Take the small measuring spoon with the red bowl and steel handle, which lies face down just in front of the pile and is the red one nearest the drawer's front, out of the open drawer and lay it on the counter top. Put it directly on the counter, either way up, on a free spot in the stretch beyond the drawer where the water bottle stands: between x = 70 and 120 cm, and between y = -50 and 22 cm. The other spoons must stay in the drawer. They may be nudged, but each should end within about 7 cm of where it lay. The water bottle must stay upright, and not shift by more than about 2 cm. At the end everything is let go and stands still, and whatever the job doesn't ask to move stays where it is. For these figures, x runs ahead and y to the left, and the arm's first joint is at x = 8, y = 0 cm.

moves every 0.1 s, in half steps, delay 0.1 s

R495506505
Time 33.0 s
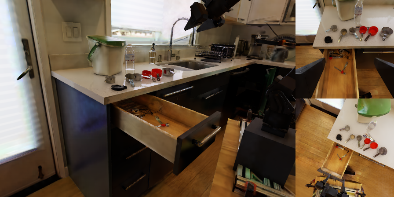C521 R543496437443564552569503573086

R482528517496506499500
R463556532489510497500
R445588545486516495500
R436616549484520494500
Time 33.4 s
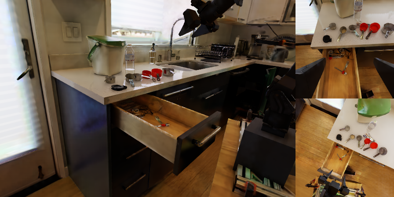C521 R536506442447568551573506569086

R431644546484522492500
R434666539482524492500
R441682527484526492500
R455690511487528491500
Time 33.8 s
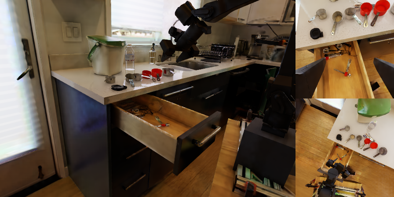C521 R523544449462578550585507553086

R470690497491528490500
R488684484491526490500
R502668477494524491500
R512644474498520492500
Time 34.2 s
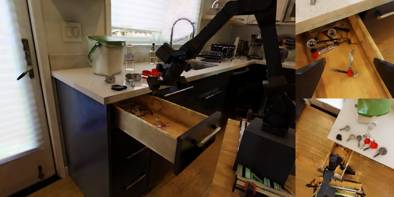C521 R522579446477582552593503537086

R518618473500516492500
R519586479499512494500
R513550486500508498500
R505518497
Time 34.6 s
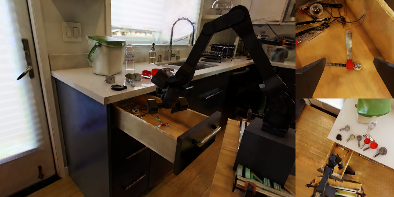C521 R525594442484583553595499530086

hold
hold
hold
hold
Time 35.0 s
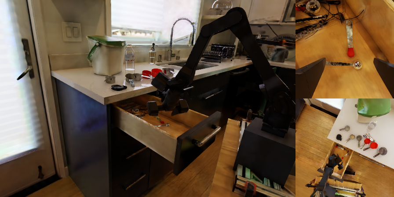C521 R525594442484583553596499530085

hold
R496506509498504500494
R491510521498508499494
R490514525496510499488
R494510516498506499488
R494510516498504499488
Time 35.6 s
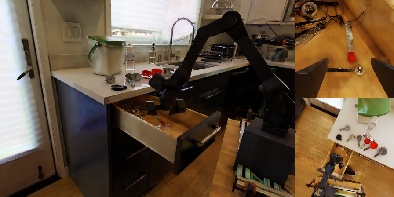C521 R524596446487584553597499525062

R491512521496506499495
R490514525496508499494
R494512516498506500500
R493510514498506500500
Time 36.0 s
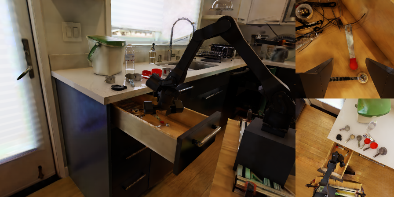C521 R522599450490585551598499520058

R492512518496508499500
R490514525496510499500
R492510518498506499500
R497516511
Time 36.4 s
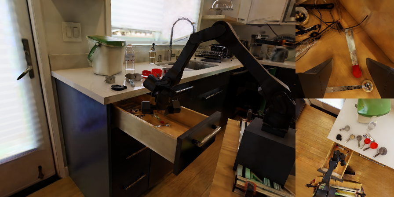C521 R521601454493586550599499515058

R498524509
R500522506
R499516504
R500512502
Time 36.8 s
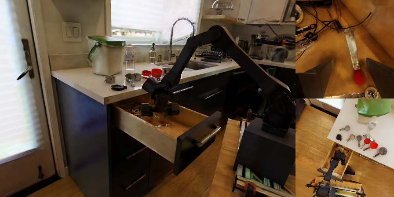C521 R520605455493586550599499515058

R500510500
R500504500500500500494
R500502498498500500494
R500502500500500500488
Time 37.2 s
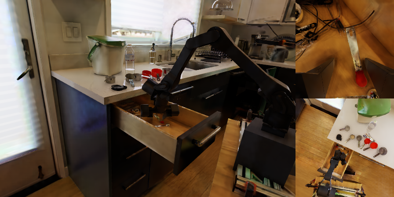C521 R520606455493586550599499515050

R502502500500500500488
R500502500500500500488
R504502499500500498488
R500502500500500500488
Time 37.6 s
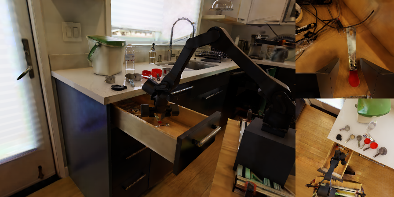C521 R520606455493586550599499515022

R502502500500500500488
R501502498498500500488
R502502500500500500489
R502500501500500500493
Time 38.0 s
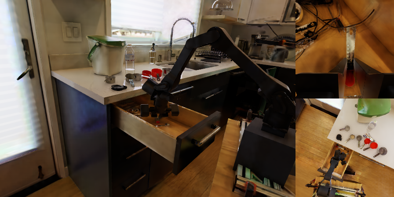C521 R520606455492586550599500515011

R501502498500500498495
R502500500500500500494
R500500500500500500495
R500500500500500500495
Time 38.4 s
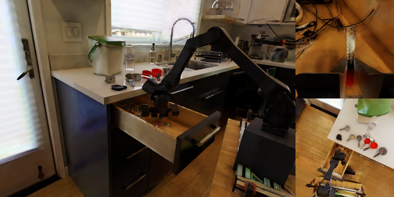C521 R520606455492586550599500516010

R500490498500500500504
R500480494
R501482487
R499486486
